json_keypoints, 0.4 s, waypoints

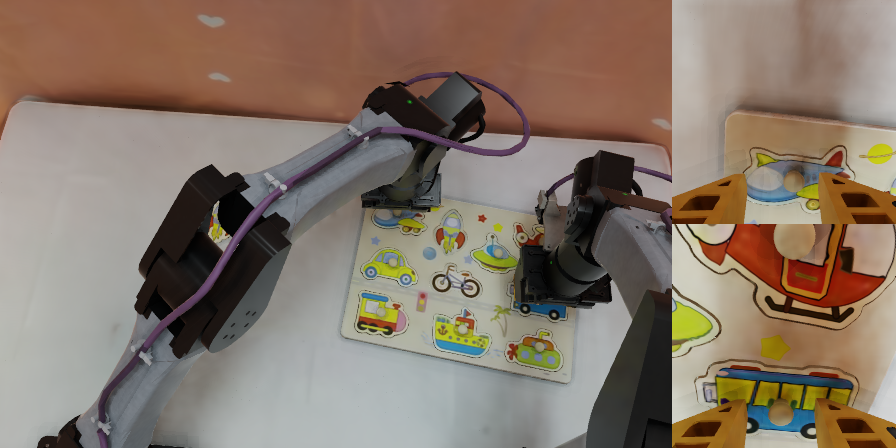R 261 -279 22, -1 1 -100, 0 -100 -1, 30. L 375 -77 39, 15 -1 -99, 1 -100 1, 32. Camera 24 -26 813, 37 3 -93, 8 -100 0
{"right": {"points": [262.7, -279.4, 141.9, 261.4, -253.5, 22.0, 261.4, -303.9, 21.7]}, "left": {"points": [356.4, -76.4, 157.1, 375.4, -103.1, 38.8, 374.6, -51.0, 38.4]}}

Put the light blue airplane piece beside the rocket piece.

{"right": {"points": [262.2, -279.0, 144.1, 260.6, -254.1, 23.9, 260.6, -305.7, 24.3]}, "left": {"points": [352.5, -79.6, 142.5, 367.3, -103.7, 23.0, 366.6, -51.8, 23.8]}}
